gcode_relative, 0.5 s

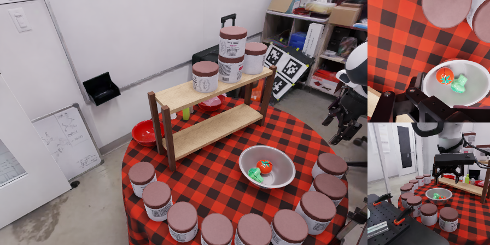R 386 -191 216, 23 14 -96, -55 84 -1, 88. Camera 294 493 720, 59 -50 -63, -68 -73 -5

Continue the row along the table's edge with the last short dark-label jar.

G91 G1 X43.2 Y30.5 Z24.3 A-1.0 B1.7 C-2.1 S87.6
